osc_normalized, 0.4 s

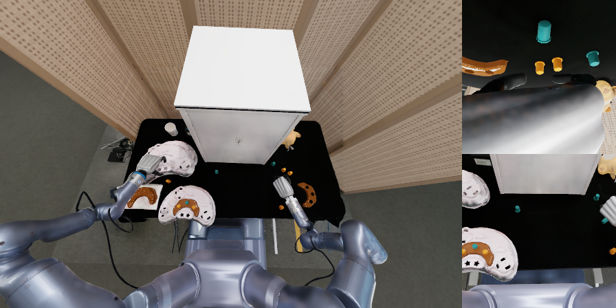R 379 -354 89, 41 -50 -77, 78 63 0, 35, tips 5 99 113, -7 129 139, -14 88 86, -30 82 72, -47 87 67. L 433 346 153, -5 -20 -98, 100 -2 -5, 62, tips -14 97 127, -7 146 141, 8 84 88, 24 83 75, 41 91 65. Camera 222 -24 901, 37 -1 -93, 0 -100 2

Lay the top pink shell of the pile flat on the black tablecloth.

[0.000, 0.000, 0.000, 0.000, 0.000, 0.000, 0.30, 0.000, 0.000, 0.000, 0.000, 0.000, 0.000, 0.000, 0.000, 0.000, 0.000, 0.000, 0.000, 0.000, 0.000, 0.000, -0.220, -0.164, -0.011, -0.010, 0.024, -0.102, 0.65, 0.000, 0.000, 0.000, 0.000, 0.000, 0.000, 0.000, 0.000, 0.000, 0.000, 0.000, 0.000, 0.000, 0.000, 0.000]
